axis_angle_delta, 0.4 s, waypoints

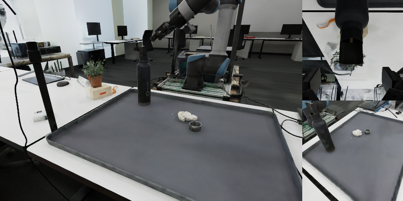R 423 -106 353, -1 -78 -62, 100 0 -2, 72. Camera 1185 238 398, -82 -41 -40, -44 90 -1

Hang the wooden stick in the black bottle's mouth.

position: -0.1 0.2 0.6; rotation: -0.39 -0.92 -0.01 0.6; gripper: 7.2
